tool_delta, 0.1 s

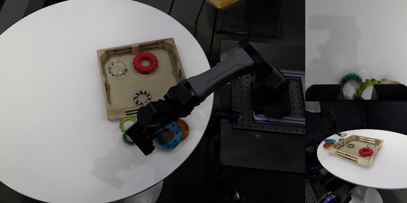R -49 1010 490, -64 76 -7, -64 -49 59, 9. Camera 1071, 0 86 51, 100 0 0

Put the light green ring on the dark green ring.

R497496500504498500493
